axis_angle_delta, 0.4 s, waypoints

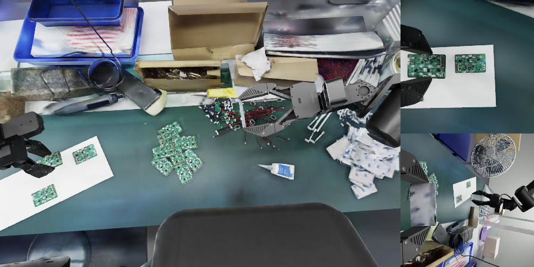R 339 -92 197, -2 93 -37, 98 9 16, 72. L 270 470 75, -6 -4 -100, -94 -33 7, 43. Camera 140 29 777, 26 -2 -97, -6 -100 0

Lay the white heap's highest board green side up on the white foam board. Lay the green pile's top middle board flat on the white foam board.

right position: 1.1 11.9 2.1; rotation: 0.80 -0.60 0.07 17.6; gripper: 5.9
left position: -0.4 0.7 -5.5; rotation: 0.58 -0.63 0.52 5.4; gripper: 3.0
